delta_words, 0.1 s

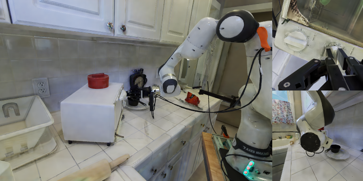R -49 296 812, -99 13 -2, -12 -93 -35, 17. Camera 435, 2 31 95, 100 -6 0

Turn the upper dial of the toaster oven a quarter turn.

R right 4 away 6 tipnear 25 cw 5
